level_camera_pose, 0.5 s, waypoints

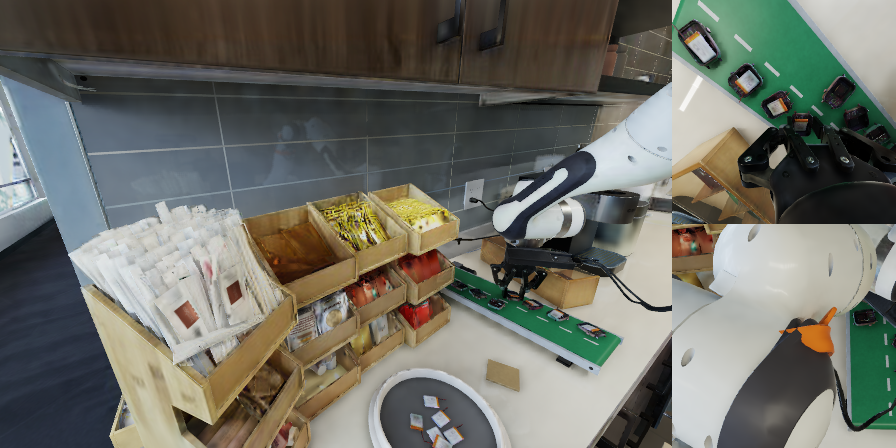R 506 477 692, 0 100 0, -95 0 31, 40. Camera 528, -1 32 95, 100 4 0
R627619423500600500405500531040

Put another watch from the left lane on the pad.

R625611424500600501404499528047
